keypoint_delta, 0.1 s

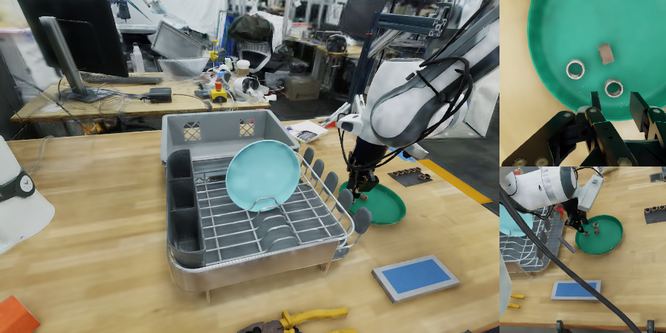R 315 434 516, 0 100 0, 0 0 -100, 35. Camera 480, 3 58 81, 100 -5 0

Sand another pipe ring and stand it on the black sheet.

R501501500500500501500500501
